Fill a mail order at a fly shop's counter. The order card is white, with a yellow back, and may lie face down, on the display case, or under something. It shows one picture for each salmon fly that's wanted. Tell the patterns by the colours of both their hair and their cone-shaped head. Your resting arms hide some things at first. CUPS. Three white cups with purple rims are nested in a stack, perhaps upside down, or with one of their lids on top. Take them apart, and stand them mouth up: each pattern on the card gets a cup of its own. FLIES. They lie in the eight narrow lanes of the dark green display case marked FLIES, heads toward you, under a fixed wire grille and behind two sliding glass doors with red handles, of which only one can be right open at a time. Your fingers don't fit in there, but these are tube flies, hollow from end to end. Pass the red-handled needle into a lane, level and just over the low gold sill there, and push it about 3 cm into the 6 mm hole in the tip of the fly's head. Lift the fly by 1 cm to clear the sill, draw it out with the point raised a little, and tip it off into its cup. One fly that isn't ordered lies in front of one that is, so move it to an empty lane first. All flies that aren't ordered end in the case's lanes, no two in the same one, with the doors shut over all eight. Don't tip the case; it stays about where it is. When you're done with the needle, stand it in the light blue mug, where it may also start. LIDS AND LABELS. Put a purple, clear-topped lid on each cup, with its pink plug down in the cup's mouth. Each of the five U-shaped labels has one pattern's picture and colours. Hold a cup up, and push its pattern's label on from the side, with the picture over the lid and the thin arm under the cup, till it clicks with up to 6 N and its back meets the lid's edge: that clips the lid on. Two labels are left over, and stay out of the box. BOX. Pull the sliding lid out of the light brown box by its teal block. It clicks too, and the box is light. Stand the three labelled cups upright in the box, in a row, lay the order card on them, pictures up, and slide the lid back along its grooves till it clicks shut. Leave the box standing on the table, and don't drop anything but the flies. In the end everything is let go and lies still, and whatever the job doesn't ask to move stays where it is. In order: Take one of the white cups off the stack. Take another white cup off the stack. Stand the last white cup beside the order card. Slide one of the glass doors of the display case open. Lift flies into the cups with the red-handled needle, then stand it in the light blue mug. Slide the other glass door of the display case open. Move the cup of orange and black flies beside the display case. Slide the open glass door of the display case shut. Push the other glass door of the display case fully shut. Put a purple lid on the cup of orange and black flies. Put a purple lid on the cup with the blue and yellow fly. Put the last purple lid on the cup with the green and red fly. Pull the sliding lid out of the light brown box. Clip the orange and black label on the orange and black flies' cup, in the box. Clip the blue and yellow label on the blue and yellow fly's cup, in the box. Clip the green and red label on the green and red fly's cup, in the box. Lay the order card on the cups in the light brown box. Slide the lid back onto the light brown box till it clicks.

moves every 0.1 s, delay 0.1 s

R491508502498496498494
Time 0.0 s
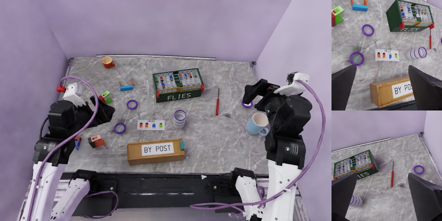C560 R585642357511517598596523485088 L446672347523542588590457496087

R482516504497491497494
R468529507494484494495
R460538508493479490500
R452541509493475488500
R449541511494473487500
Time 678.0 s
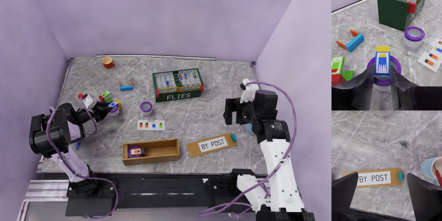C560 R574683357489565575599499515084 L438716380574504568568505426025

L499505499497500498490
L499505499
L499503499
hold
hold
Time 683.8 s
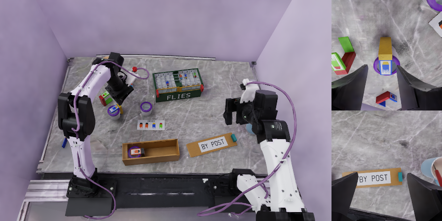C560 R574683357489565575599499515084 L446716388514598516562504422048

L500498499498497502500
L501498500499497502500
L501498501
hold
hold
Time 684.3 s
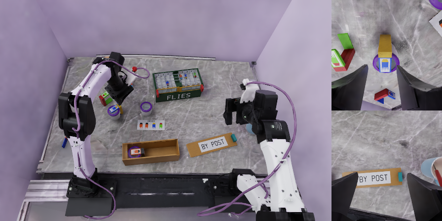C560 R574683357489565575599499515084 L446715387512598515564504423048

hold
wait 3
L502508501
L503515501
L503517501
L503522500
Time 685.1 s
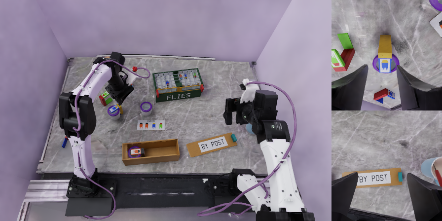C560 R574683357489565575599499515084 L447716388512598515564504423048

L502523499
L502522499
L502518499
L502516500
L501515500
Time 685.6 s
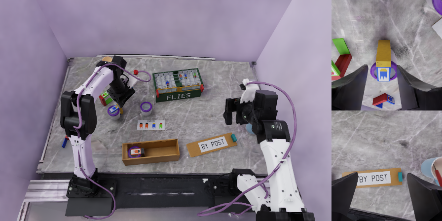C560 R574683357489565575599499515084 L447721388512598515564504423048

L501517499
L500518498
L500516498
L500512498
L500509498
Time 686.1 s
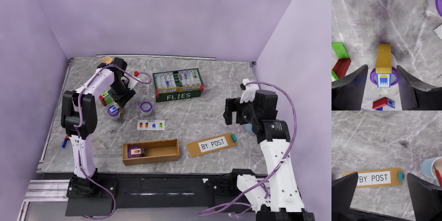C560 R574683357489565575599499515084 L447724388512598515564504423048

L500508497
L500508497
L500508496
L500506497
L500504499
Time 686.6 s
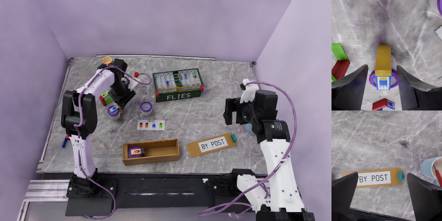C560 R574683357489565575599499515084 L447726387511598514564504423048

hold
hold
hold
L500500499499500500460
L500499499499500500460
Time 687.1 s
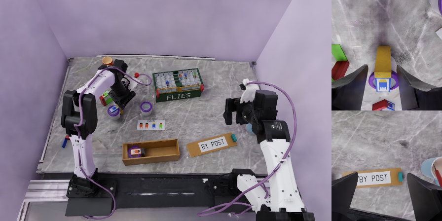C560 R574683357489565575599499515084 L447726388512598515564504423039

L500499499499500500462
L500499499500500500475
L500499499500500500475
L500499499499500500475
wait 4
L500485499
L500470499
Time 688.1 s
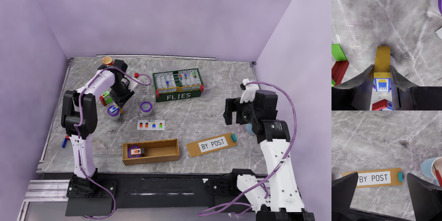C560 R574683357489565575599499515084 L447726387511598514564503423026

L500457496
L501449493
L501452479501502500490
L502452468502503499490
L502446455503504499490
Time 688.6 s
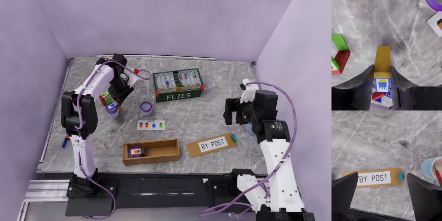C560 R574683357489565575599499515084 L448716385511599511564502423026

L502444445504505499490
L504453442502506499490
L506463445501506499490
L507471451500506500490
L505482464500504500490
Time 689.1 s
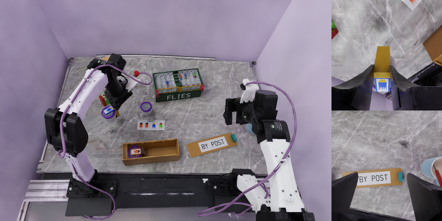C560 R574683357489565575599499515084 L450699368512598513558504418026

L509485465500505500490
L512486463501507499490
L517486458501509499490
L513486465502507499490
L516489467502507499490
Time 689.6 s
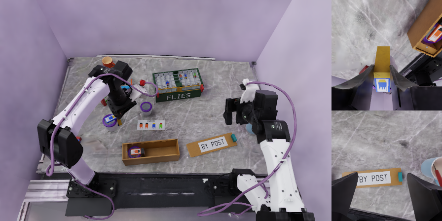C560 R574683357489565575599499515084 L457693353514598510547503412026

L519494468501508499490
L525497463501510500490
L520497470501508499490
L520496472502508499490
L521497473502507499490
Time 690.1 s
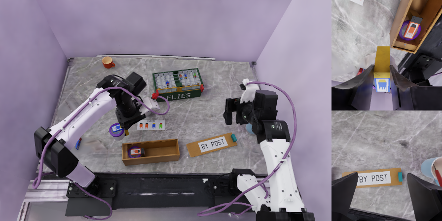C560 R574683357489565575599499515084 L465692342515599508536502407026

L526499469502510499490
L522500474502508499490
L524501480502507498490
L528502485503505498490
L537505485503507497490
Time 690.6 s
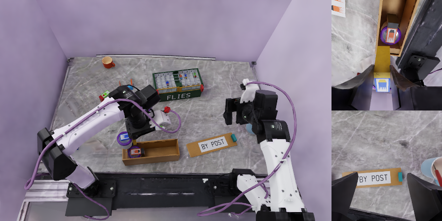C560 R574683357489565575599499515084 L475692331515599505523502403026

L533505490503506497490
L537507499503504497490
L541506506504503496490
L547506509504503495490
L541505507504503494490
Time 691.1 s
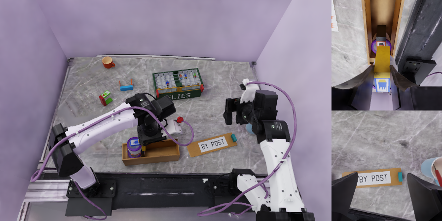C560 R574683357489565575599499515084 L486696327513599503514501401026

L536504508504502494490
L530501510504501494490
L530499510504501494490
L528501510503501495490
L523500508503501495490
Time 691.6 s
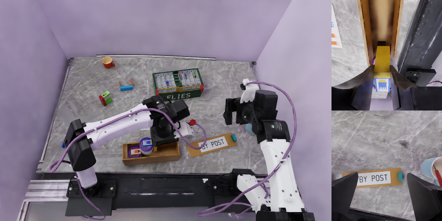C560 R574683357489565575599499515084 L497700328513599503510501401026

L520498508503501495490
L518497507503501495490
L518496507503501495490
L518497507503501495490
L517498506503501495490
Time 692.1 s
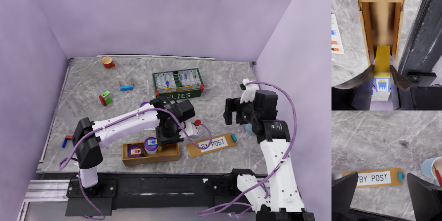C560 R574683357489565575599499515084 L501702329514599503509501400026

L515497506503501495490
L513496506503500495490
L511495506503500495490
L510495505503500495490
L510495505503500495490
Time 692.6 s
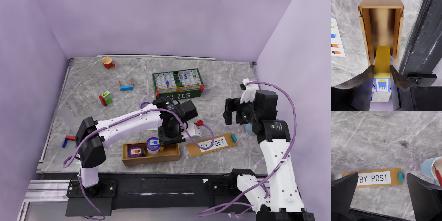C560 R574683357489565575599499515084 L503703329514599502509501400026

L510495505503500495490
L508495505503500496490
L506495504502500497490
L503497502
L501498500
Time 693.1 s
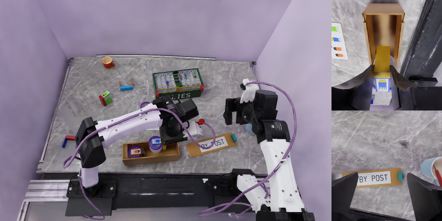C560 R574683357489565575599499515084 L505702330517598504509503400026

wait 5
L498503500
L497506500500500501490
L497506500
L495509499
L493512499500501503490
L493511498500501503490
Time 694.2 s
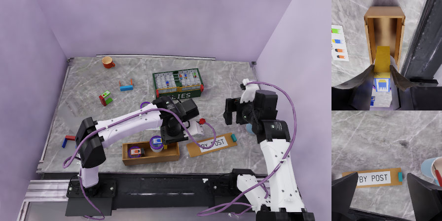C560 R574683357489565575599499515084 L506703330518598505509503400026

L494510499
L495510499
L495511499
L495511499
L496511500
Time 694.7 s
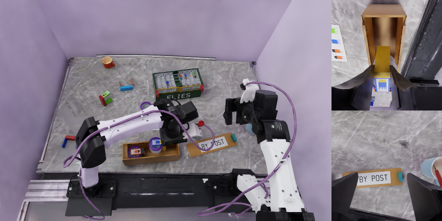C560 R574683357489565575599499515084 L505705330516599505508503400026

L496510500
L495510500
L496510500
L495509499
L495509500
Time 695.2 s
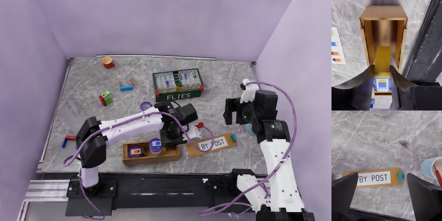C560 R574683357489565575599499515084 L505709330516599504508503400026

L495509500
L495509500
L495509500
L495509500
L495508500
